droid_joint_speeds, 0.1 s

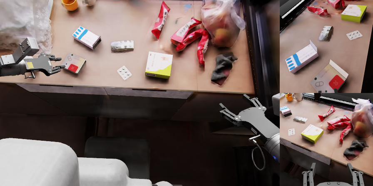R joints -63 46 105 -122 47 60 72, 260 -427 229, 76 31 -57, 39 -92 0, 70. L joints -114 79 122 -116 -61 24 -28, 444 181 63, 45 -58 -68, -87 -45 -19, 28. Camera 109 -156 758, 31 1 -95, 5 -100 1

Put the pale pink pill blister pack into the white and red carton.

[0.00, 0.00, 0.00, 0.00, 0.00, 0.00, 0.00, 0.00, 0.07, 0.08, -0.04, 0.02, -0.78, 0.22, 0.34, 0.69]
